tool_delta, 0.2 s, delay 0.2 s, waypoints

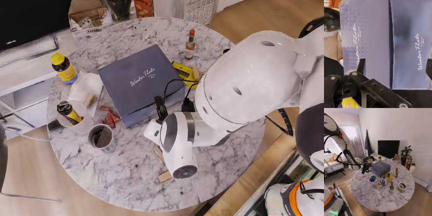R -18 748 383, -21 49 84, 22 86 -45, 85. Camera 884, -1 89 45, 100 1 0

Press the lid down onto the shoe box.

R509476457497499497503
